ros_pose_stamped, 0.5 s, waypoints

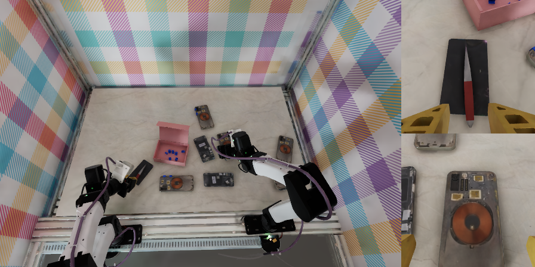R 341 -193 67, 69 13 -71, 19 -98 1, 92. L 218 259 66, 58 -40 -71, -56 -83 1, 31. Camera -123 7 965, 51 -6 -86, -8 -100 2
right_pose: {position: {x: 0.3412, y: -0.1925, z: 0.0670}, orientation: {x: -0.921, y: -0.091, z: -0.377, w: 0.031}}
right_gripper: {position: 0.0923}
left_pose: {position: {x: 0.2181, y: 0.2591, z: 0.0658}, orientation: {x: 0.886, y: -0.267, z: 0.362, w: 0.116}}
left_gripper: {position: 0.0314}

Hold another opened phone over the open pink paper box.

right_pose: {position: {x: 0.3883, y: -0.1739, z: 0.1258}, orientation: {x: -0.928, y: -0.093, z: -0.361, w: 0.028}}
right_gripper: {position: 0.0928}
left_pose: {position: {x: 0.2181, y: 0.2591, z: 0.0658}, orientation: {x: 0.889, y: -0.265, z: 0.356, w: 0.116}}
left_gripper: {position: 0.0319}
